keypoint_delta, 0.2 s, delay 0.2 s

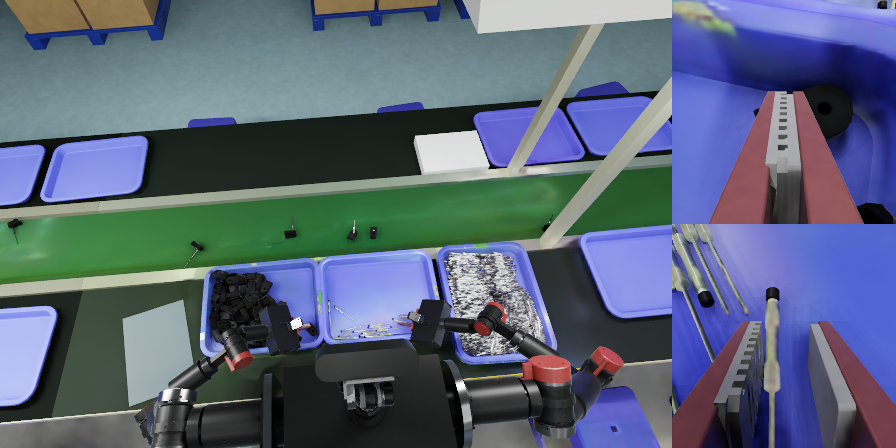R 190 1336 436, -66 69 30, 37 -4 93, 17. L -134 1307 410, 63 71 32, 34 11 -93, 0. Camera 1347, -2 85 52, 100 3 0

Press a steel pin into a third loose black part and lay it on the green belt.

R499500499506499517494501486 L500500500500499500500499500
